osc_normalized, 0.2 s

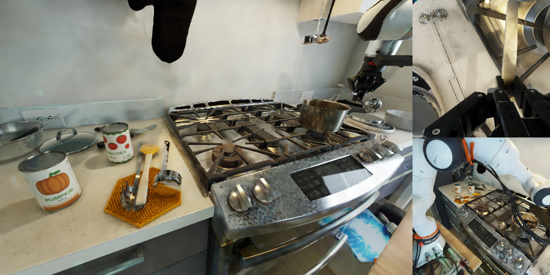R 447 -535 171, 5 -9 -99, 61 79 -4, 16. Camera 168 401 324, 76 -47 -46, -51 -86 4

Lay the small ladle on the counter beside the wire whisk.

[0.001, -0.109, -0.117, 0.039, 0.044, 0.138, 1.00]
